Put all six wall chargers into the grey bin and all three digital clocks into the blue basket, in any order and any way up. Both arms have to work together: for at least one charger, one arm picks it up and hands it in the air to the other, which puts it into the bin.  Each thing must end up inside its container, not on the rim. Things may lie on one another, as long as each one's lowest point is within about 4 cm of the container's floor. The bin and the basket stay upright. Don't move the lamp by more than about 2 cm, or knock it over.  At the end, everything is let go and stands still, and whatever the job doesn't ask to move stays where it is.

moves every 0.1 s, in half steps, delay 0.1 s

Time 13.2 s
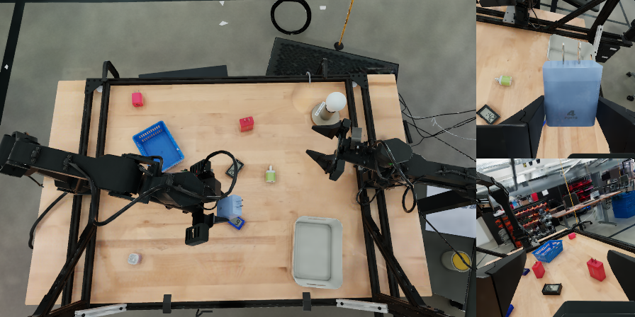C575 R550692315405500532530532590080 L497675265572568484502476403045

R491464482498490490500
R484456474497488487500
R477448469496486485500
R470442465496484480500
R463440462497482479500
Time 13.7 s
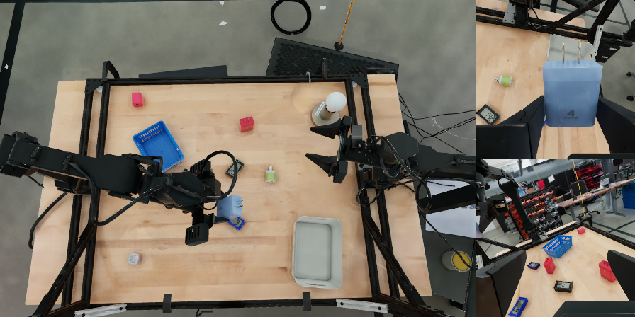C575 R547683310403509524526531592080 L497675265572568484502476403045

R453438455499480479500
R447440449499480479500
R441444444500480478500
R436450439501480476500
R433458433501480476500
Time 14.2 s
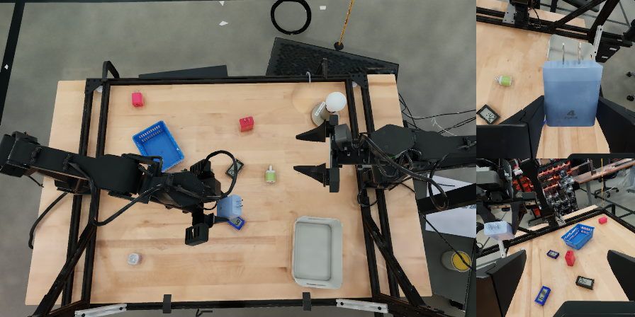C575 R534667297405529506514528595080 L497674265572568484502476403045

R432468431503482477500
R434476430503482479500
R438484431503484481500
R445492435502486483500
R454498439503488486500
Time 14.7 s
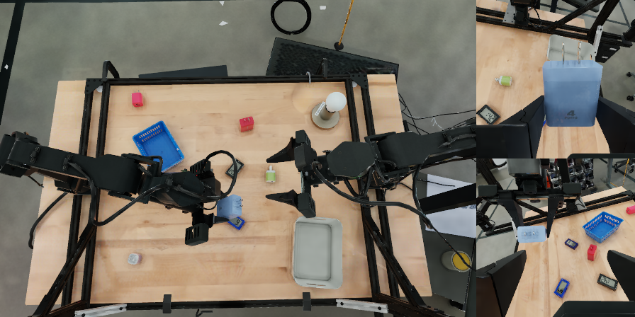C575 R517661280412548493505524597080 L497674265572568484502476403045

R463502448504490488500
R475504461503492490500
R485504477501496494500
R494502490
hold
